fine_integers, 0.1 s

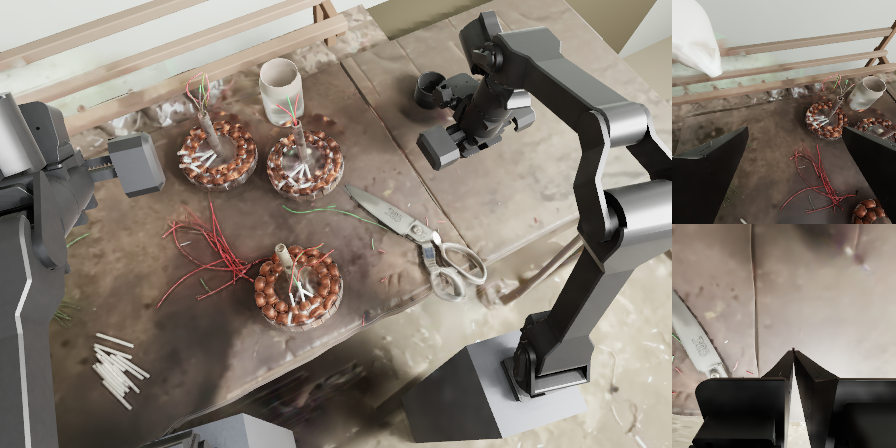R 360 -272 80, 8 3 -100, 22 -98 -2, 0. L 357 258 287, 78 1 -63, 0 -100 -1, 86. Camera -15 56 763, 41 -11 -91, -28 -96 0
35961,-27200,7960,-30945,-3398,-1342,4,35721,25778,28661,-28249,61,-13425,8566

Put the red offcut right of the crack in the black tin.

42588,-28001,8791,-30993,-1310,-3546,0,35712,25791,28665,-28232,47,-13437,8566
